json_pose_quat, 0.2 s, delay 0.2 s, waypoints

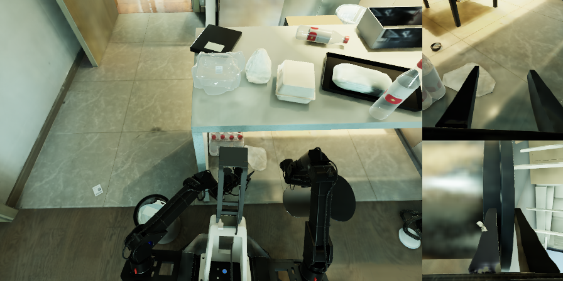R 321 -461 446, 4 -92 -38, -20 -38 90, 11. L 433 -135 354, 68 -71 -16, -72 -69 -1, 40. Camera -112 43 1477, 54 4 -84, 5 -100 -1
{"right": {"position": [0.321, -0.461, 0.446], "rotation": [0.550, 0.828, -0.075, 0.071], "gripper": 0.011}, "left": {"position": [0.433, -0.135, 0.354], "rotation": [0.253, 0.698, -0.302, 0.598], "gripper": 0.040}}

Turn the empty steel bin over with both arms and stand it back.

{"right": {"position": [0.269, -0.476, 0.403], "rotation": [0.587, 0.806, -0.074, 0.020], "gripper": 0.000}, "left": {"rotation": [0.252, 0.699, -0.303, 0.596]}}
